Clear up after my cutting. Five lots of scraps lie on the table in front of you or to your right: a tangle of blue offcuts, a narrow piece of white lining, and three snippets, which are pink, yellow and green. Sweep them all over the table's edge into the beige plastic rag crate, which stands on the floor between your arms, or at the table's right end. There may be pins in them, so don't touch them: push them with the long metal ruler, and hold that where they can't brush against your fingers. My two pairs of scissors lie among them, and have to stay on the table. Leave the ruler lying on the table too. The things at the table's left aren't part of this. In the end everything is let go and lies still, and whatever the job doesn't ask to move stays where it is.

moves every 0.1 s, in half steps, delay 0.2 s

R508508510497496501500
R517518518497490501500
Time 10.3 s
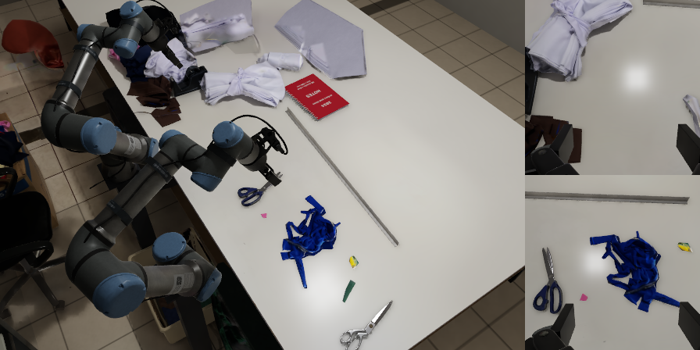C551 R506786489542587527552502415088 L411791643540589522552498415087

R540542542492478502494
R556560557489468503494
R577582581482456505488
R586592589481450504494
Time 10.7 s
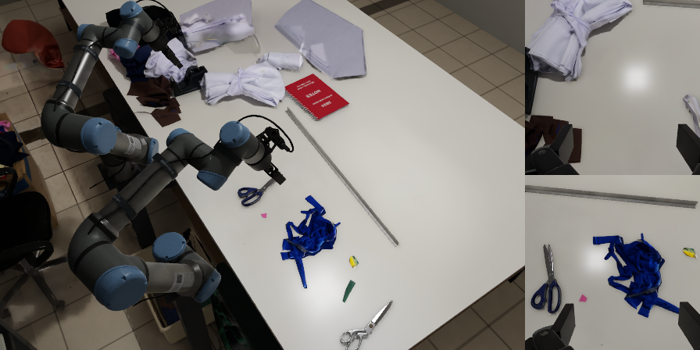C551 R512792495537588528562499422082 L411791643540589522552498415087

R594596599480446506488
R593596596481446504494
R593596596481446504488
R593598596481446504493
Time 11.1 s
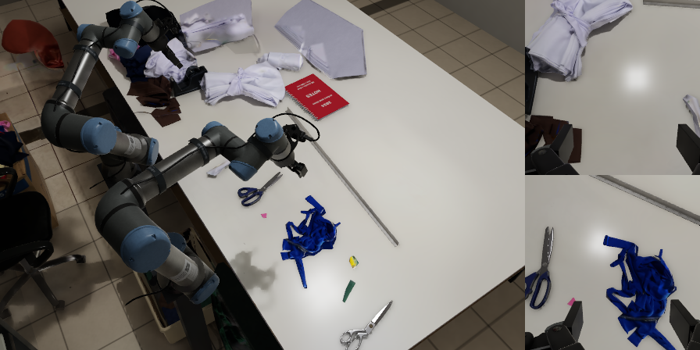C551 R526808510526593527582493443073 L411791643540589522552498415087

R594596599481448504487
R595596597481448504493
R593598596479448503488
R592598598478446505494
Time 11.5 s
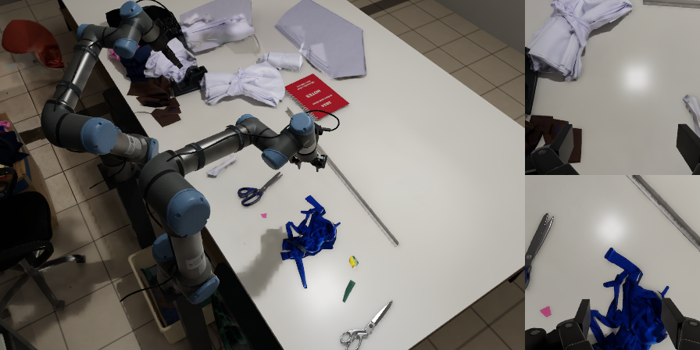C551 R546828530514597521597491479057 L411791643540589522552498415087

R592598598478446505488
R593598596480446506493
R591600595481448504488
R590600594481448504494
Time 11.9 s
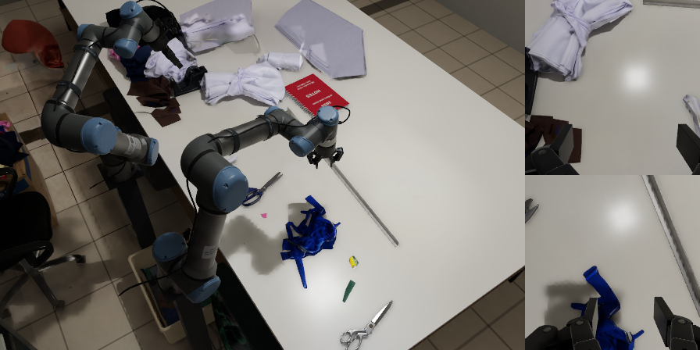C551 R563846548505599511599494515045 L411791643540589522552498415087

R582602587483458504491
R576604578488466504500
R559596561493482503500
R547586549497490501500
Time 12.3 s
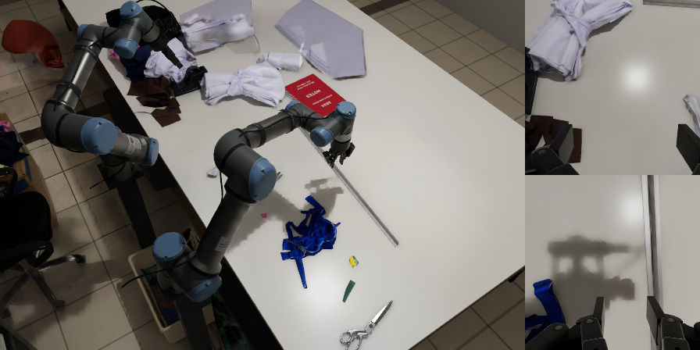C551 R577862563501600502592499540038 L411791643540589522552498415087

R529560530
R519542522
R508518510
R504508505
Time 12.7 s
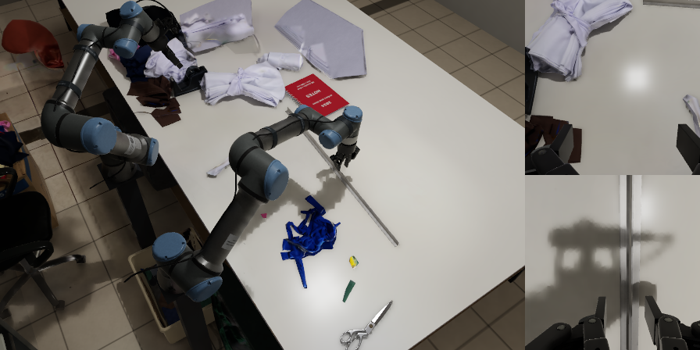C551 R585876571500600500589500546036 L411791643540589522552498415087

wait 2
R503508502
R505516503
R508534503498500499491
R506546502498500499491
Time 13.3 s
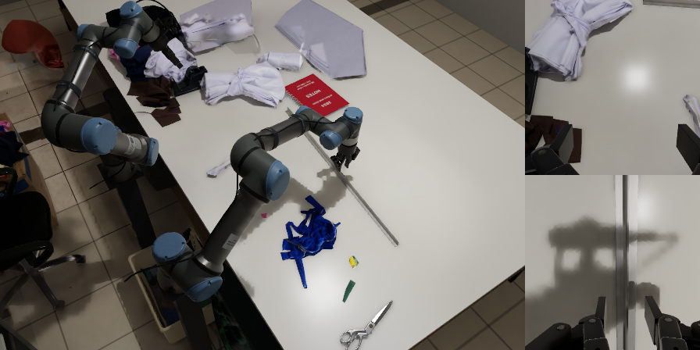C551 R585879572500600500589500546036 L411791643540589522552498415087

R504550500500500500487
R502546501500500500495
R500534500499500502493
R501524498
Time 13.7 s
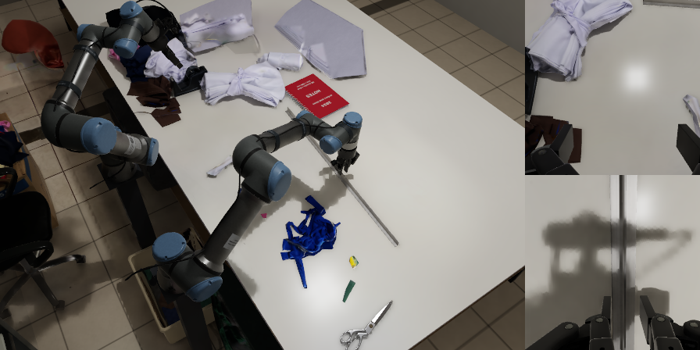C551 R586887572500600500589500546023 L411791643540589522552498415087

R500512500500500500478
R500504500500500500481
R500502500500500500481
hold
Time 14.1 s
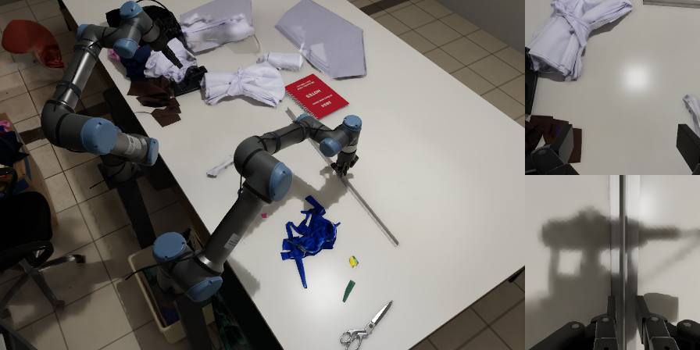C551 R586890572500600500589500546004 L411791643540589522552498415087

hold
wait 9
R505494482
R510488466
R523472422
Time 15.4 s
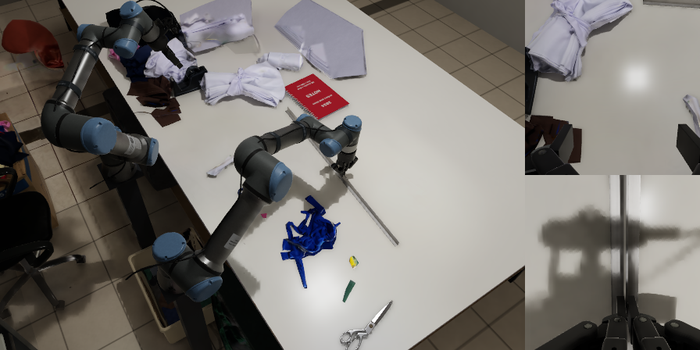C551 R587890572500600499589500546004 L411791643540589522552498415087

R534458394
R542458366
R542466361498498499497
R542480359
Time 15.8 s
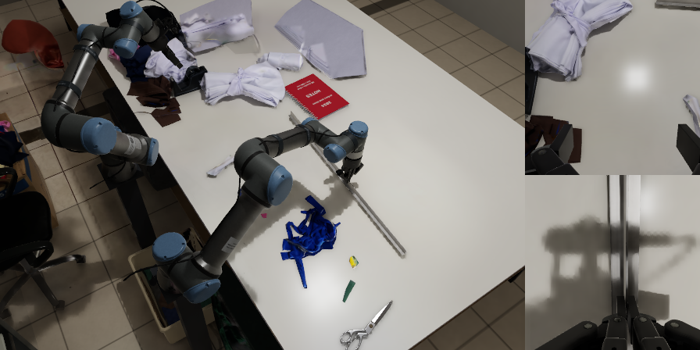C551 R592884554500600499589501546004 L411791643540589522552498415087

R542486359
R542490359
R543490357
R542490359498498499497
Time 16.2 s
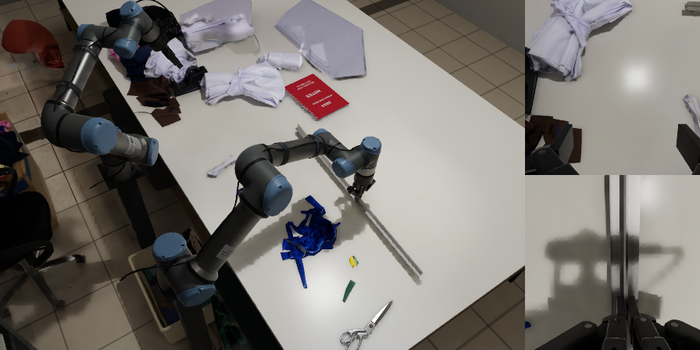C551 R600882528500600499588501547004 L411791643540589522552498415087

R543490360
R543490360
R543490357
R542490359498500499497
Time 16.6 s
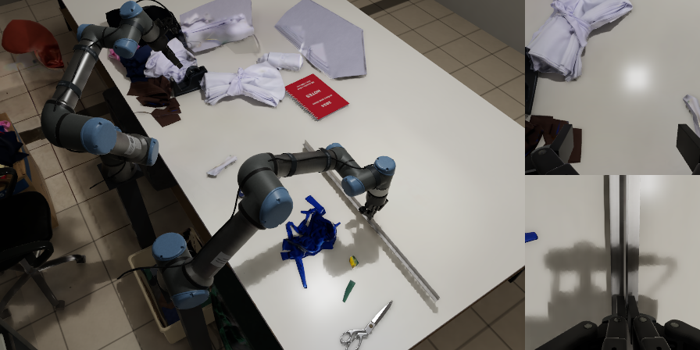C551 R608881502500600498588501547004 L411791643540589522552498415087

R542494359
R542496359
R542496359498498499497
R541504360
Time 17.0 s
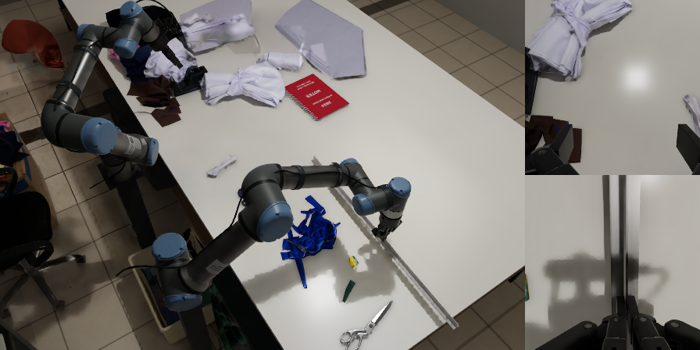C551 R616879476501600497588500547004 L411791643540589522552498415087

R541512360
R536524367498500499497
R531530375497498498497
R511524410497494498497
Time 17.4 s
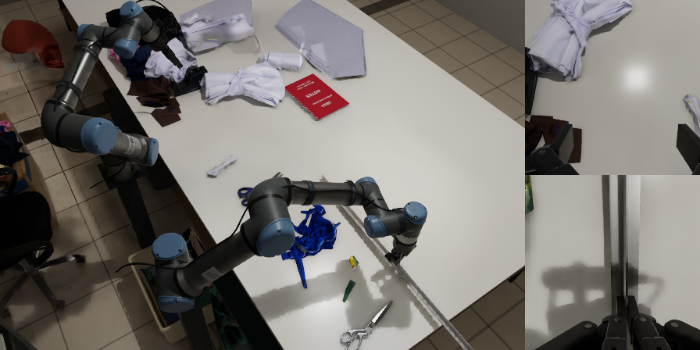C551 R624881451502600497588500548004 L411791643540589522552498415087

R494514437498490499497
R478504467499488502497
R474498474500488500497
R471496479500488500497
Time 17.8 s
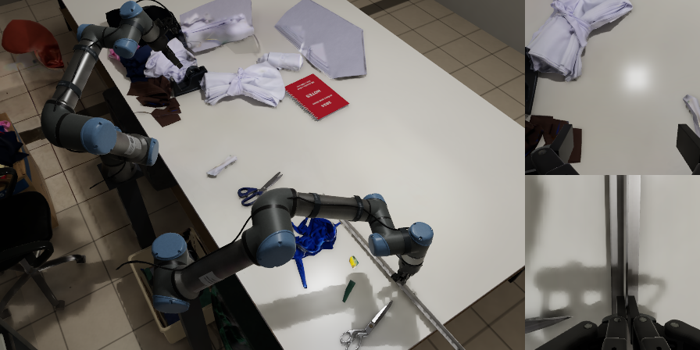C551 R624885438503600495585500553004 L411791643540589522552498415087

R470496476500488500497
R472496477500486500497
R471496479500486500497
R472496477500486500497
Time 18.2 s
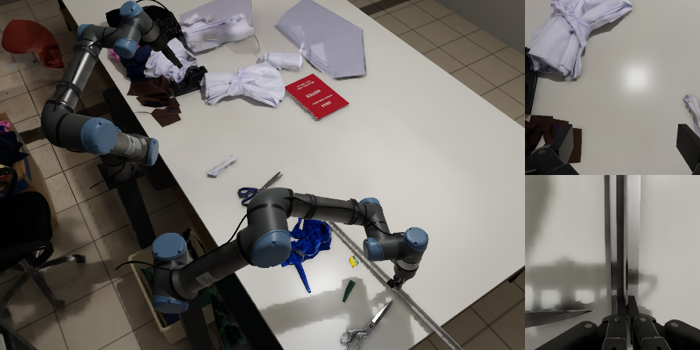C551 R619885434503600495580501559004 L411791643540589522552498415087

R472496477500488500497
R473496476501488498497
R473496476501488498497
R474496474500486500497
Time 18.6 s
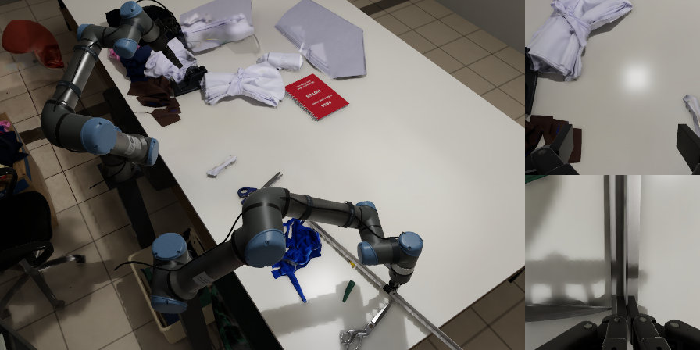C551 R614885430503600496575500566004 L411791643540589522552498415087

R474496477500486500497
R475496475498486499497
R475496475498488499497
R482496479500492500497
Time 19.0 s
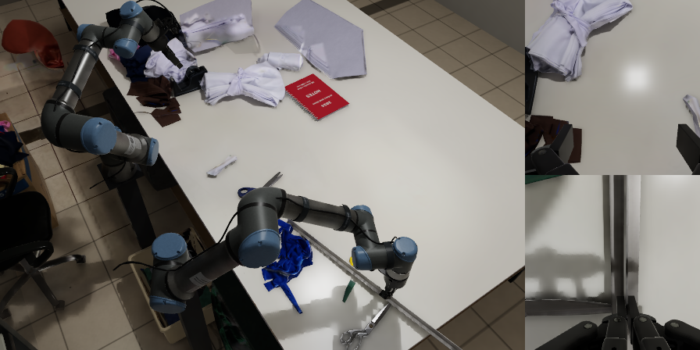C551 R609884426504600496569500572004 L411791643540589522552498415087

R487496487500494500497
R494496494
R497496498
hold
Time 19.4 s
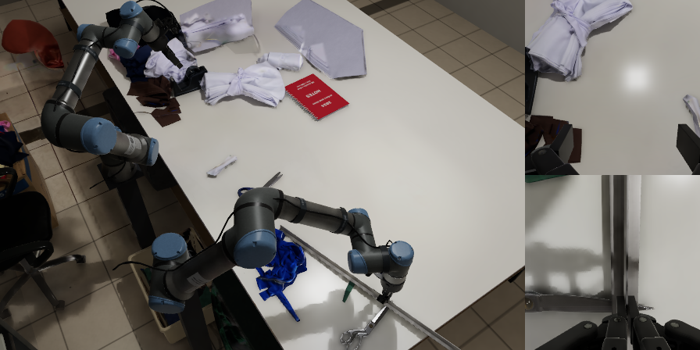C551 R607884423504600496566500575004 L411791643540589522552498415087

hold
hold
hold
hold
hold
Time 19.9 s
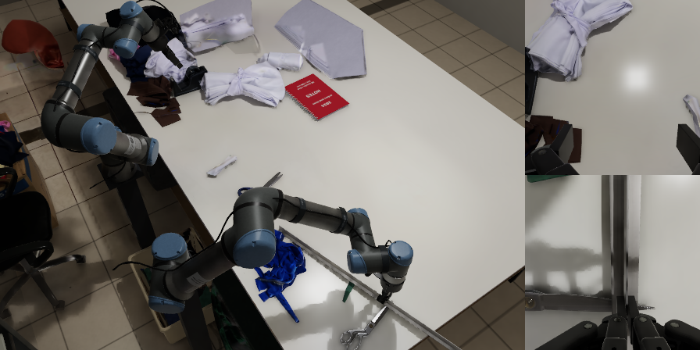C551 R607884423505600496566500575004 L411791643540589522552498415087

hold
R498492499
R498484499
R500464500
R503448499
R503438507500498500497
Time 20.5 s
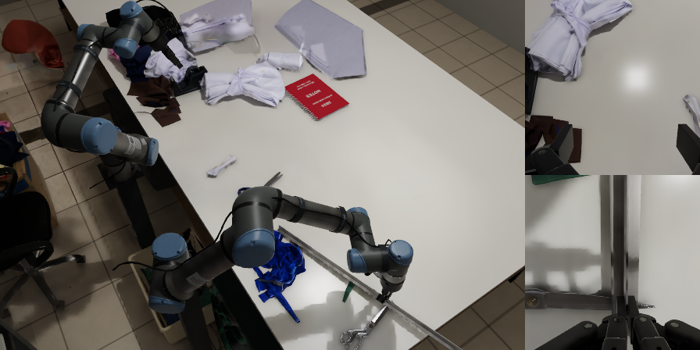C551 R606881423504600496566501576004 L411791643540589522552498415087

R501440513500494500497
R502458539500482500497
R504474561501472498497
R502492587501462498497
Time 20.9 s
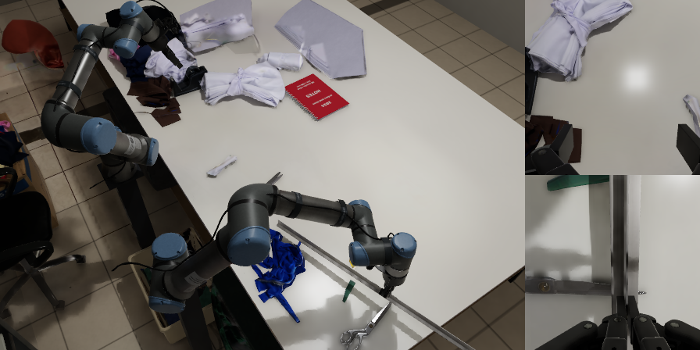C551 R606871425504600496562501578004 L411791643540589522552498415087

R500498594500458500497
R501500600500456500497
R501500600502456501497
R499502599502456501497
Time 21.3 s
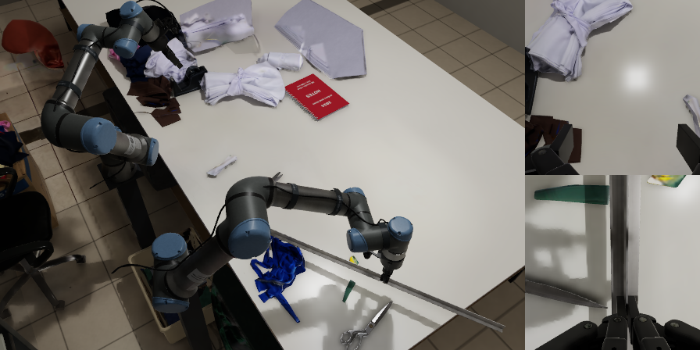C551 R606870441505600497540501591004 L411791643540589522552498415087

R499502599500456500497
R499502599500456500497
R501502600500456500497
R501502600500456500497
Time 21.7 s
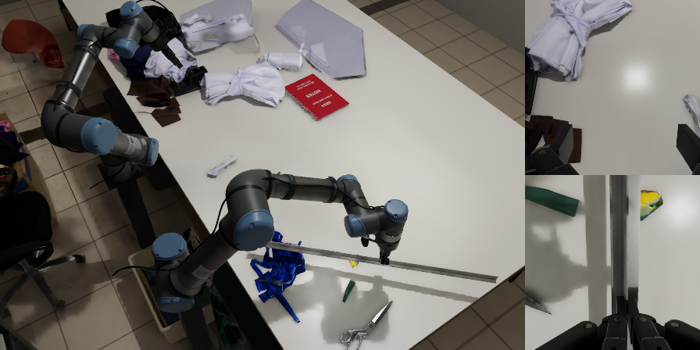C551 R606870459505600499513500599004 L411791643540589522552498415087

R499504599500456500497
R499504599500456500497
R501504600502456501497
R501506600501456503497
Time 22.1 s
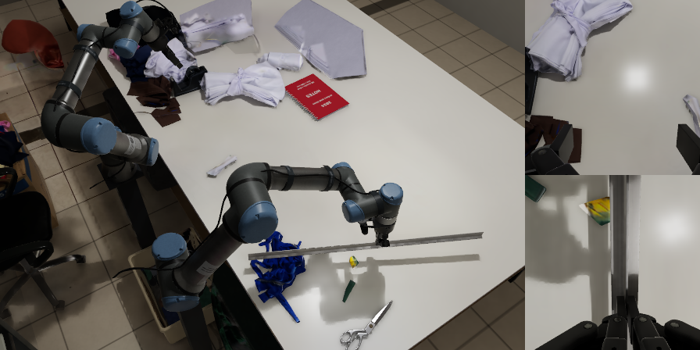C551 R606870477506600500485500599004 L411791643540589522552498415087

R501504600499456502497
R498504600500456500497
R498504600500456500497
R499506599500456500497
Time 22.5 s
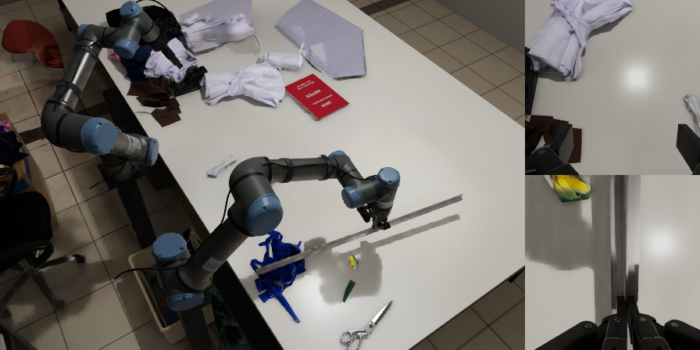C551 R606870495505600502458500591004 L411791643540589522552498415087

R501506600499456502497
R499510592500458500497
R499512584500462500497
R499524558500474500497
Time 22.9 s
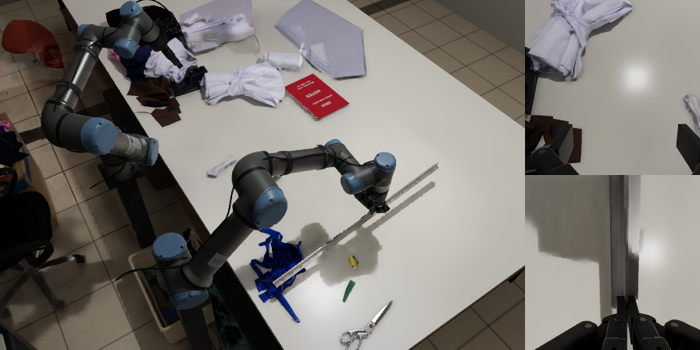C551 R606871513504600503434500576004 L411791643540589522552498415087

R499534539500484500497
R498546518503492499497
R500548514503494499497
R498550511
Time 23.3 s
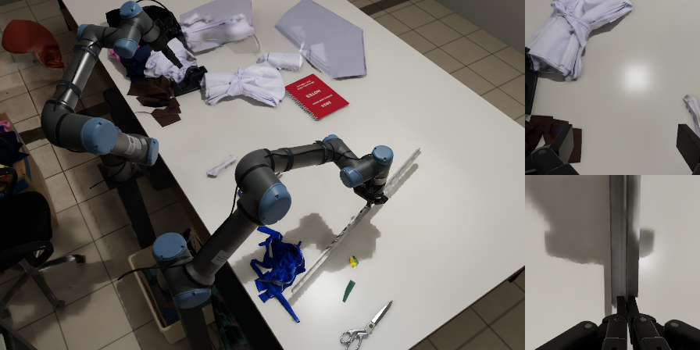C551 R606876521504600504425500566004 L411791643540589522552498415087

R498548511500496500497
R481538523
R466530535501496498497
R442516551
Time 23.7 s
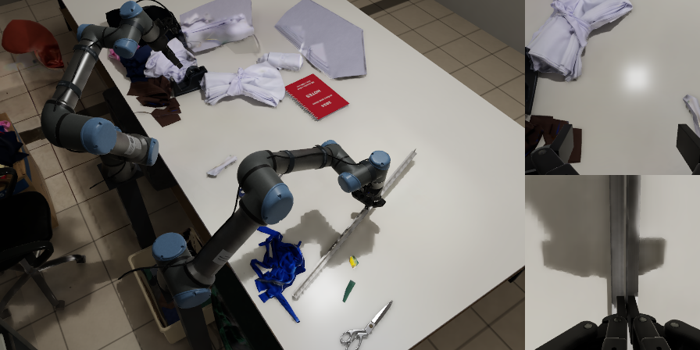C551 R605884523504600505423500564004 L411791643540589522552498415087

R431504561501498498497
R423498565
R423500565500498500497
R427498563
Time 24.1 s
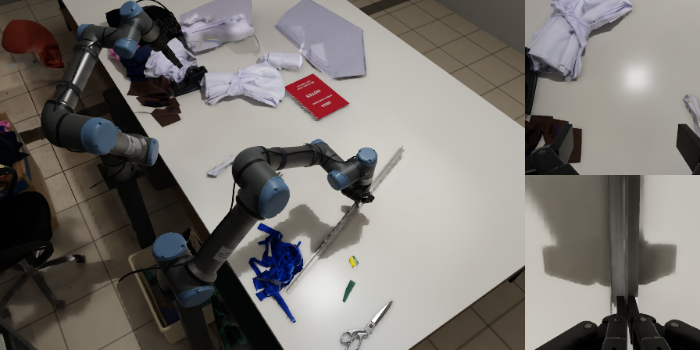C551 R593886533504600505423500563004 L411791643540589522552498415087

R428500561
R431498558
R433500557
R452498543
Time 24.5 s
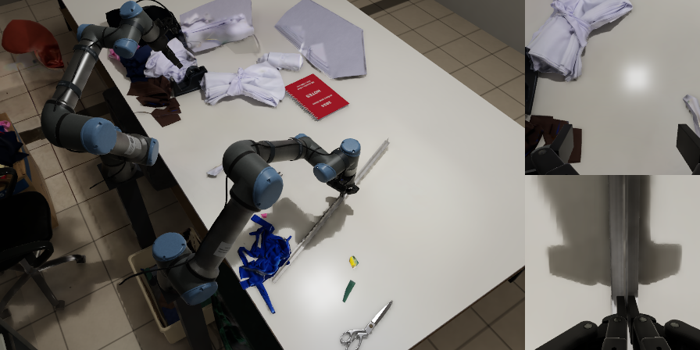C551 R580886544504600505422500563004 L411791643540589522552498415087

R467500529
R485500512
R494500506
hold
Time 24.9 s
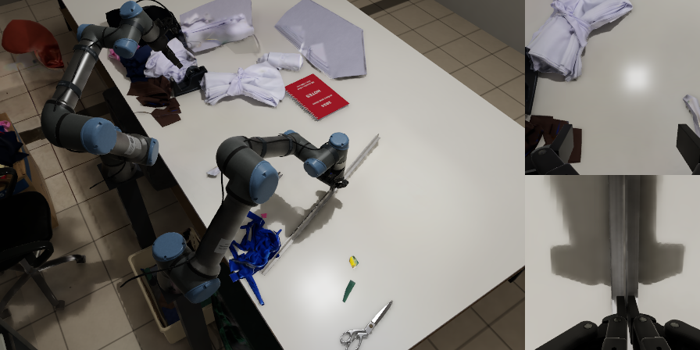C551 R572886550504600505422500563004 L411791643540589522552498415087

hold
R477500518503496499497
R453500537503492499497
R411500567502486501497
R392500581500484500497
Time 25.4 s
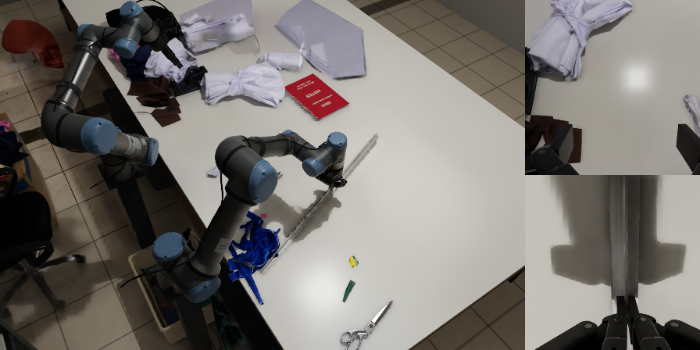C551 R569886553504600506421500561004 L411791643540589522552498415087

R395500576500488500497
R418498559
R450498537
R467500526
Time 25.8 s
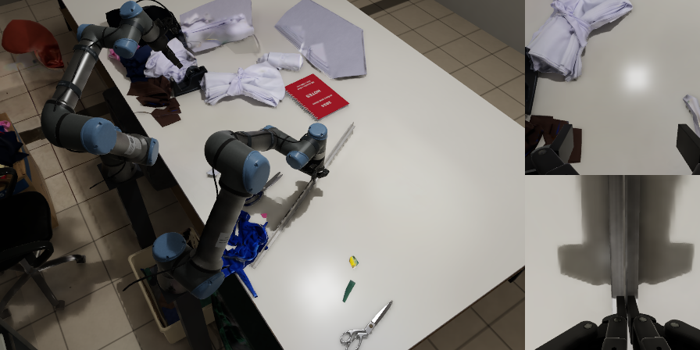C551 R551886566504600506417500555004 L411791643540589522552498415087

R488502511
R494500506
hold
hold
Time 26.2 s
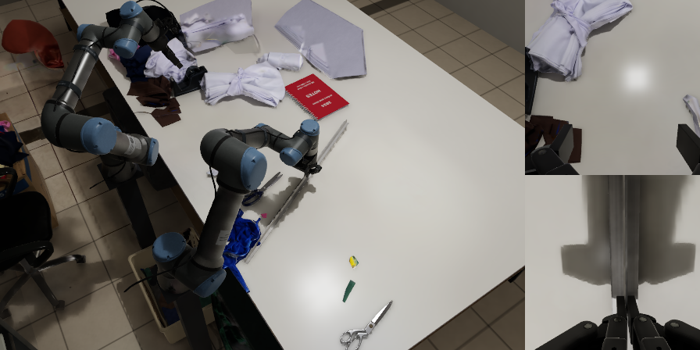C551 R547886569504600506417500555004 L411791643540589522552498415087

R495500504500502500497
R489500507
R479496515501506498497
R471492520501510498497
R471482520504512498497
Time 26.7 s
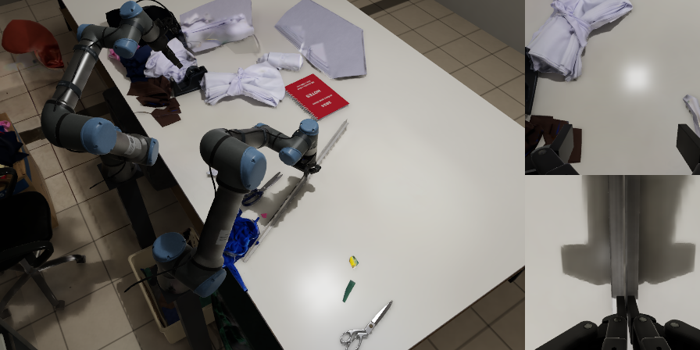C551 R545885570504600506417500556004 L411791643540589522552498415087

R476476516505512496497
R484472511505514496497
R485474509505516496497
R490476505505518496497
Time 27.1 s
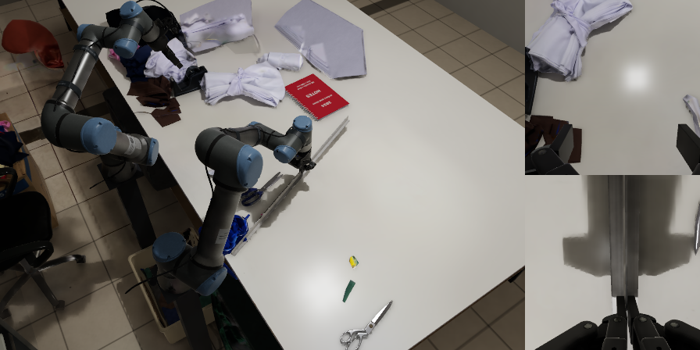C551 R541881573507599508422500563004 L411791643540589522552498415087

R493478503505518496497
R495484504504518498497
R494490506503518499497
R484498518501514498497
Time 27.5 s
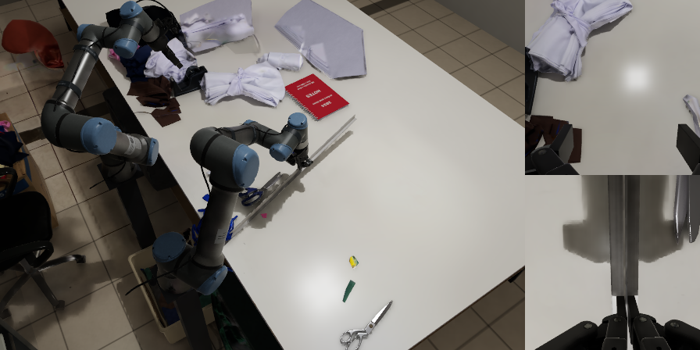C551 R540878573510599510429500571004 L411791643540589522552498415087

R476500527500512500497
R460502545
R452502555
R434502574500496500497
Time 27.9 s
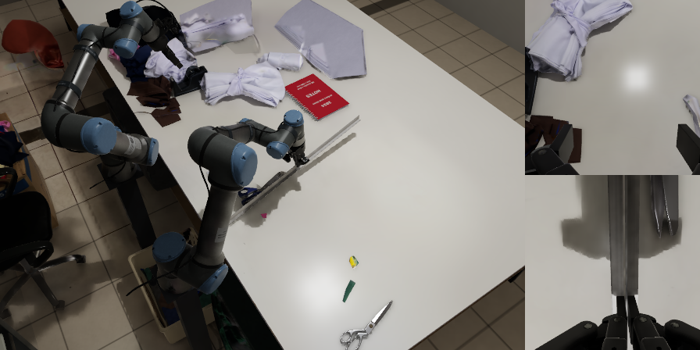C551 R536877578511599510436500577004 L411791643540589522552498415087

R426502584500494500497
R414502595500490500497
R410504595500488500497
R427504575498490499497
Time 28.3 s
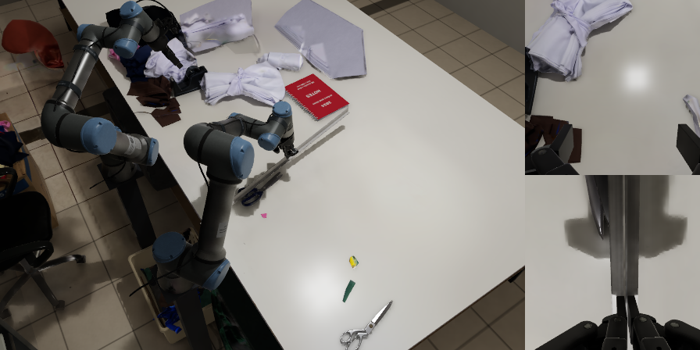C551 R522877592511599510434499575004 L411791643540589522552498415087

R446504551498492499497
R476504523
R488504511
hold
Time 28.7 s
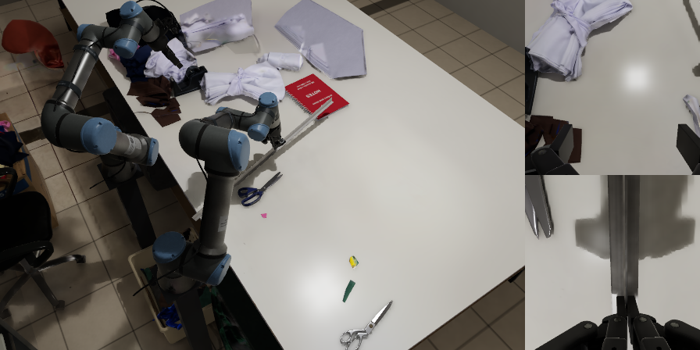C551 R512877603511599510429500571004 L411791643540589522552498415087

hold
hold
hold
hold
hold
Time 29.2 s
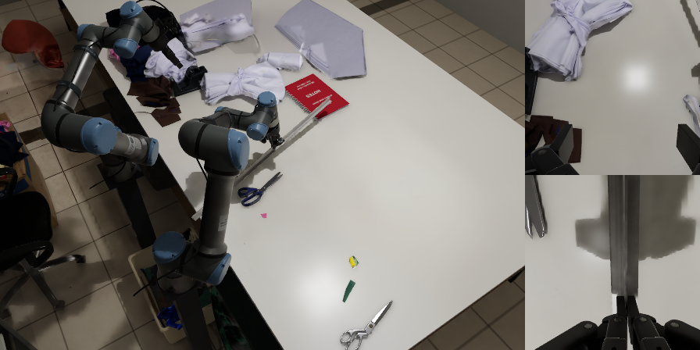C551 R512877604511599510429500571004 L411791643540589522552498415087

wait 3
R501492498
R503484499500502500497
R507464497502504501497
R511448497503508499497
R527452491501516498497
R541464488500526500497
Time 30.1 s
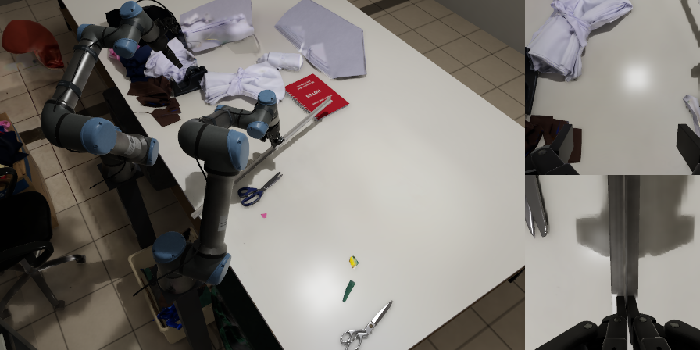C551 R512872603511599510431500572004 L411791643540589522552498415087

R559482481500536500497
R566494478500542500497
R570502475500544500497
R569502477500544500497
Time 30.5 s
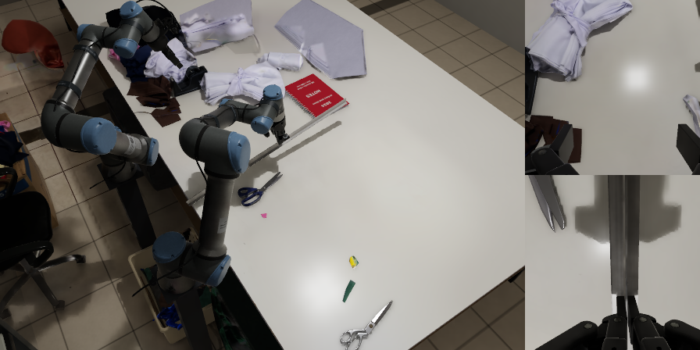C551 R521868600513599508447500585004 L411791643540589522552498415087

R570502475500544500497
R570502475500544500497
R570502475500544500497
R570502475500544500497
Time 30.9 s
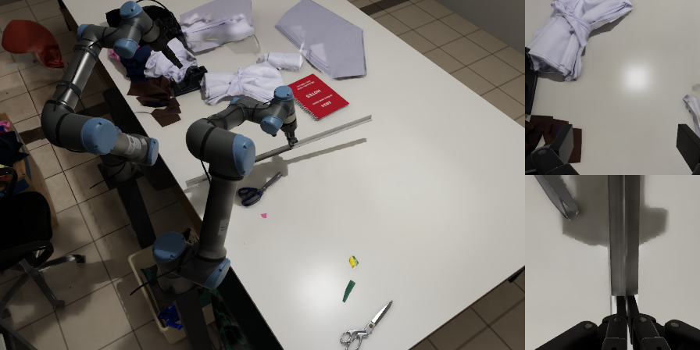C551 R534868596514599504473500596004 L411791643540589522552498415087

R570502475499544502497
R571502474499546502497
R568502474500544500497
R568502474500544500497
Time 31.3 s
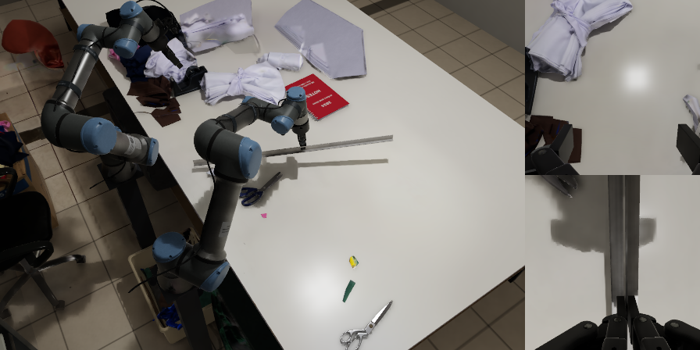C551 R546868592514599500501500600004 L411791643540589522552498415087

R559508478500538500497
R551514483500534500497
R531528489499520497497
R520536491499512497497
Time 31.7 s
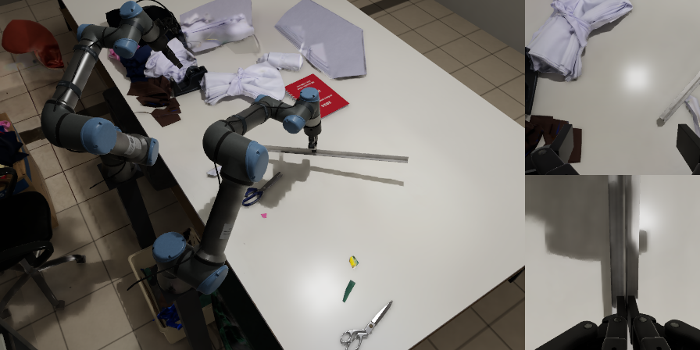C551 R557870588514599496526500597004 L411791643540589522552498415087

R506542487499506497497
R501540479499506497497
R490528444499506497497
R481514417498508499497
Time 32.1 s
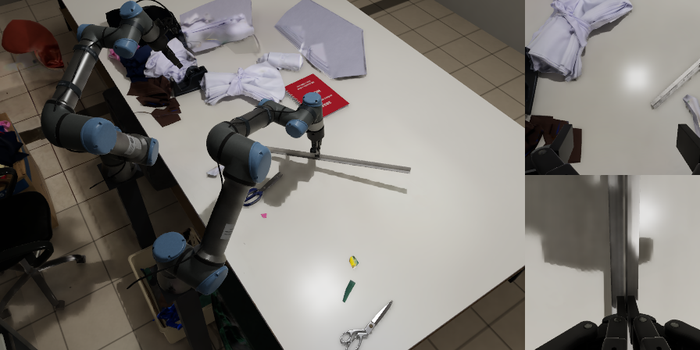C551 R559877586515599495532500595004 L411791643540589522552498415087

R470500389500510500497
R466496384500510500497
R461496378501510498497
R460496380501510498497
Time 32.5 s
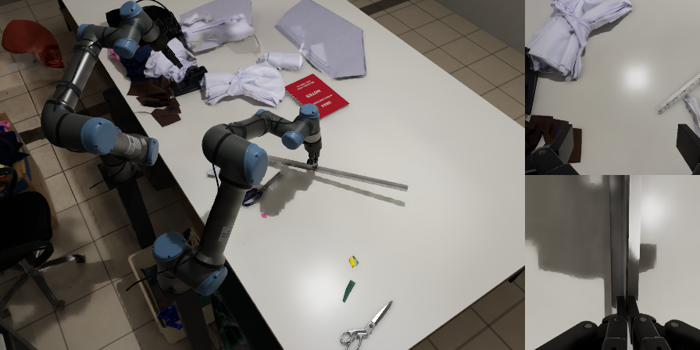C551 R554879569515599493537501593004 L411791643540589522552498415087

R457496381501510498497
R457496381500510500497
R453496383500510500497
R452498385500510500497
